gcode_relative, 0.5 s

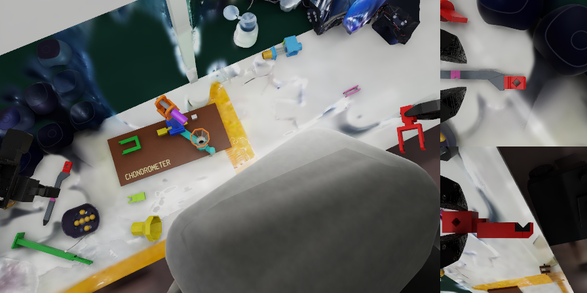R 194 -526 132, 20 60 -77, 25 73 64, 30. L 351 477 35, 0 -1 -100, -54 -84 0, 33. Camera 145 34 873, 19 -7 -98, -34 -94 0

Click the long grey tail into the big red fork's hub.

T1 G91 G1 X0.0 Y0.0 Z0.0 A0.0 B0.0 C0.0 S0.0
T2 G91 G1 X-0.2 Y-0.3 Z-6.6 A0.0 B0.0 C0.0 S33.6
